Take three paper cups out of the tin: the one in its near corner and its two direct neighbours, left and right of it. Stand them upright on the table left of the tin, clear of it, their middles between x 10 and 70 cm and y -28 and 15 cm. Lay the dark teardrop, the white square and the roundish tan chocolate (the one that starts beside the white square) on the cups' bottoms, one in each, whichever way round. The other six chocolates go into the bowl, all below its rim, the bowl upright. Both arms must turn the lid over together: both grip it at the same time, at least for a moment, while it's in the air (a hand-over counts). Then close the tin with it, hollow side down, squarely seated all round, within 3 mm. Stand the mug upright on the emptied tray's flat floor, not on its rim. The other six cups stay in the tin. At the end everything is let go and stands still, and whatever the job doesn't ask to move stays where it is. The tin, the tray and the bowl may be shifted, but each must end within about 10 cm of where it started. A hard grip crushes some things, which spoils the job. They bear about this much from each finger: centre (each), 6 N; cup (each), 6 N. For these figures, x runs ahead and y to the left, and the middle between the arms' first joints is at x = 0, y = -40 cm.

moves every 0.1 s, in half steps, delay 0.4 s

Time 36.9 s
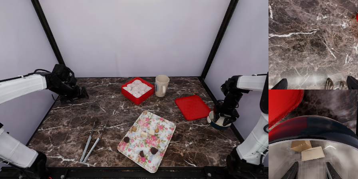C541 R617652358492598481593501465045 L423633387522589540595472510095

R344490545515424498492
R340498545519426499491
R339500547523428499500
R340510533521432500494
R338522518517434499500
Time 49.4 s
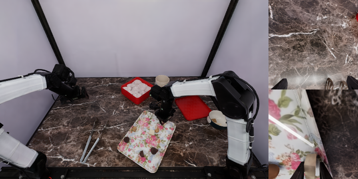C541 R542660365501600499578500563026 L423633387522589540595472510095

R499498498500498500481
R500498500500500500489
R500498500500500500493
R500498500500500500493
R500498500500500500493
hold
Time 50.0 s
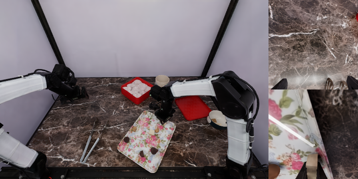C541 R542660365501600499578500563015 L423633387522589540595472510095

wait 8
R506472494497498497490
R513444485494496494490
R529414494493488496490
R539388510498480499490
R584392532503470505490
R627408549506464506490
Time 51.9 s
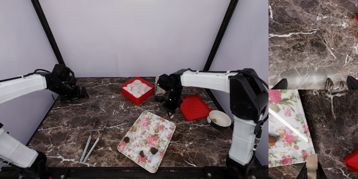C541 R554644369501600498571501570014 L423633387522589540595472510095

R683476476521448486490
R679482462526452483490
R674486463529456482490
R644512479527466481490
R616536498524476482490
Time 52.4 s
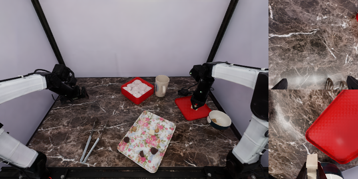C541 R589638374500600500558500582014 L423633387522589540595472510095

R571568522517482486490
R544586534511490491490
R526586531506494495490
R519588518499498498490
R516558509
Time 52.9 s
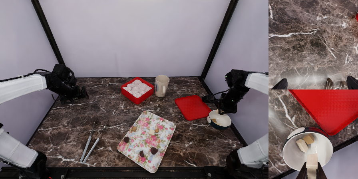C541 R619641365506599514545485588014 L423633387522589540595472510095

R514530508
R512512508
R510512501
R511512499
R509512497
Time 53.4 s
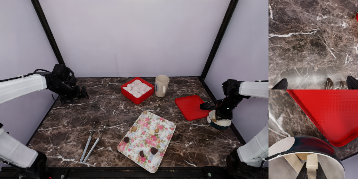C541 R620654368506599514543485589014 L423633387522589540595472510095

R506510494
R502506492
hold
hold
R501500498498500499514
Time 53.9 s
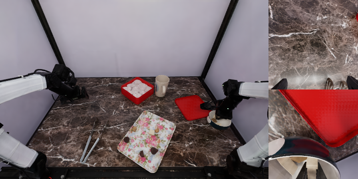C541 R621655369506599515543484589014 L423633387522589540595472510095

R501500498498500499509
R501500498498500499508
hold
hold
hold
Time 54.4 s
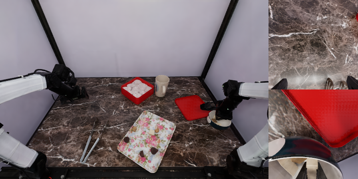C541 R621655369506599514543484589024 L423633387522589540595472510095

hold
R496474484494500500500
R490450470489500503500
R487410473491504501500
R486370492500510500500
R446380521506514500500
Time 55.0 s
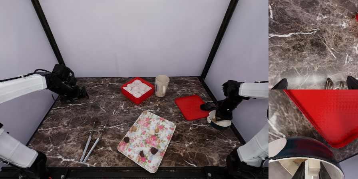C541 R621656368506599513543485589023 L423633387522589540595472510095

R401412537504518501500
R352456541494516505508
R333480541489518507508
R333488541488520507511
R335488542490522505506
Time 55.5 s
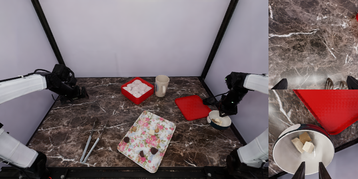C541 R615640368506599510544488589023 L423633387522589540595472510095

R332486530492522506508
R329488519494522506505
R328492496494520506507
R324494482493520508500
R325498464495520509500
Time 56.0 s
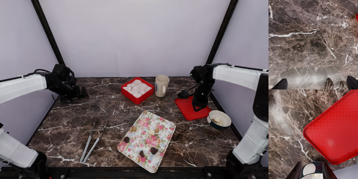C541 R581639376504600501544497590037 L423633387522589540595472510095

R326500453500520508500
R331502436500520506500
R332502428500520506500
R337504419500520506500
R343506412498518506500
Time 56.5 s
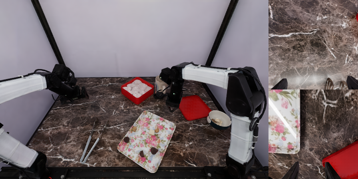C541 R551641374504600498546500589044 L423633387522589540595472510095

R351506407499518504500
R352506401498516501500
R362504404498514501500
R371504409498512501500
R396502429499510504500
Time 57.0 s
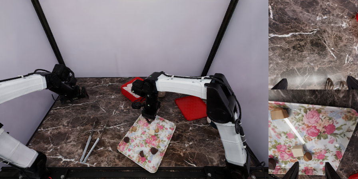C541 R517646357505600499548499588044 L423633387522589540595472510095

R416498447500508506500
R453492469498508506500
R476486482498506506500
R493484489497506503500
R492482491499506504500
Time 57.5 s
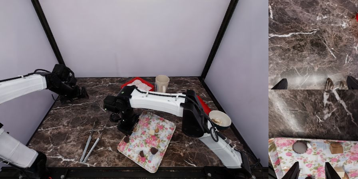C541 R493650342504600500548498588044 L423633387522589540595472510095

R492482493498504506500
R489482495498504506500
R489486497498504506500
R490488497500502506500
R496496499
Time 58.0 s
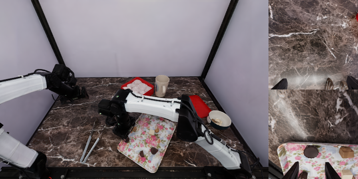C541 R490650339505600500549498587044 L423633387522589540595472510095

R501502498
R502502499
R502502499
hold
hold
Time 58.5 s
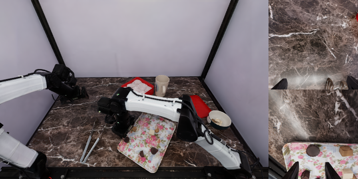C541 R489648339502600499551500586044 L423633387522589540595472510095

R498496501
R498494501
R498492501
R498490501
R498488501
R498488501
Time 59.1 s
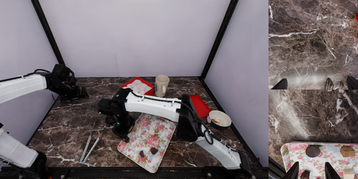C541 R490650339503600499551499586044 L423633387522589540595472510095

R498488501
R499490502
R499492502
R499494502
hold
hold
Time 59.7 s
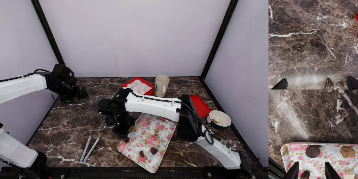C541 R489649339503600499551500586044 L423633387522589540595472510095

hold
R495520503501500502500
R492540506502500507500
R497554503
R501558502501500502500
R498552501501500502500
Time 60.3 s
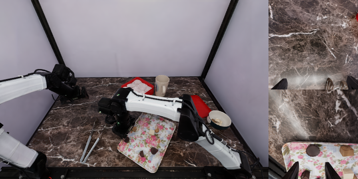C541 R489648339502600499551500586044 L423633387522589540595472510095

R502550501500500500500
R504538499
R502524499
R498512499
R500510500
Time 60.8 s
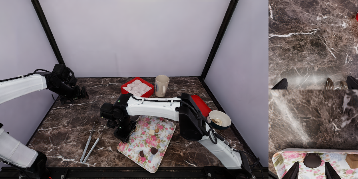C541 R491657338502600499551500586044 L423633387522589540595472510095

R502510499
R504510499
R505508497
R504506499
hold
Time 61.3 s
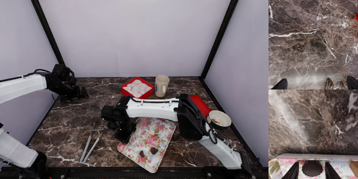C541 R490660338502600499551500586044 L423633387522589540595472510095

hold
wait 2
R500500500500500500478
R500500500500500500478
R500500500500500500485
R500500500500500500493
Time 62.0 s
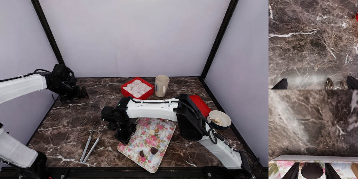C541 R491661338502600499551500586044 L423633387522589540595472510095

R500500500500500500493
R500500500500500500493
R507472496499500496490
R517446493496498493490
R522416509499500498490
R525394527501502504490
R566410558504508507490
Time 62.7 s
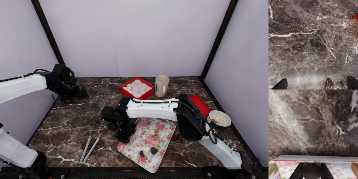C541 R491661338502600499551500586029 L423633387522589540595472510095

R603428588504514507490
R643452602501520502490
R652470607500520500490
R647486601500518500490
R644490592500514500490
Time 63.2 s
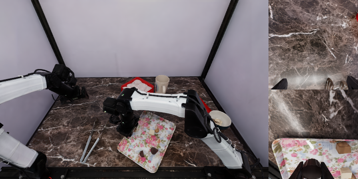C541 R497648342502600499553500585029 L423633387522589540595472510095

R645488586500514500490
R648484585502516501490
R656484572502518501490
R663488562501520498490
R669492541498520493490
